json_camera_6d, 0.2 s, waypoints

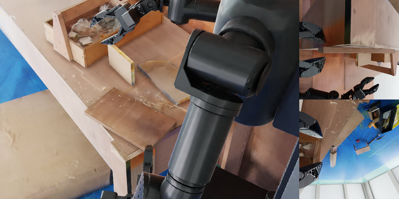R -189 -235 1407, -82 36 45, -52 -80 -29, 61. L 0 172 1288, 7 -70 71, 0 -72 -70, 34. Camera 1037, 0 -71 -70
{"right": {"position": [-0.189, -0.235, 1.407], "rotation": [-0.256, 0.471, -0.844, -0.519, -0.804, -0.291], "gripper": 0.061}, "left": {"position": [0.000, 0.172, 1.288], "rotation": [-0.997, -0.054, 0.051, 0.003, -0.716, -0.698], "gripper": 0.034}}

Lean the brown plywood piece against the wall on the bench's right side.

{"right": {"position": [-0.190, -0.235, 1.407], "rotation": [-0.258, 0.470, -0.844, -0.518, -0.805, -0.290], "gripper": 0.060}, "left": {"position": [0.000, 0.172, 1.288], "rotation": [-0.997, -0.052, 0.052, 0.001, -0.717, -0.697], "gripper": 0.030}}
